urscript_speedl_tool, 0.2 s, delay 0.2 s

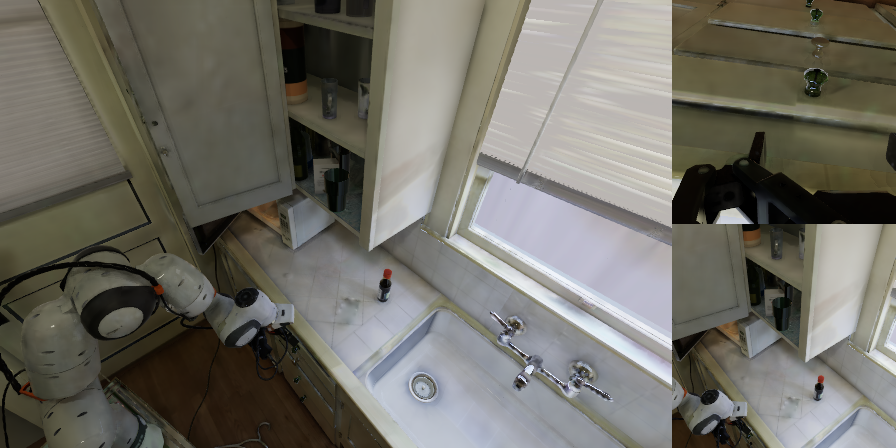R -180 1082 592, 23 96 16, -73 6 68, 88. Camera 1074, 0 66 75, 100 0 0

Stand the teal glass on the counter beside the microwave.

speedl(in_tool([-0.095, -0.056, -0.269, 0.27, 0.17, -1.00]), a=5)
rq_move(1)
